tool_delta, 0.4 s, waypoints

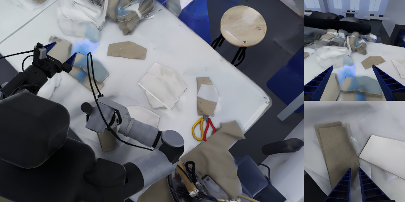R -178 1236 246, -4 99 13, 94 -1 33, 20. L -366 1067 536, 48 25 84, 87 -5 -49, 103. Camera 1274, 0 96 28, 100 0 0

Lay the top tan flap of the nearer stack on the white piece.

R500499504500500500501
